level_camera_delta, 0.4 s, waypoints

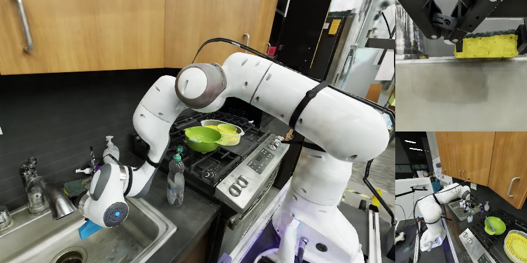R -427 583 585, -71 40 58, 65 3 76, 61. Camera 727, 4 41 91, 100 -9 0

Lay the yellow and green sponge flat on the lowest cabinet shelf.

R629433448500481453460
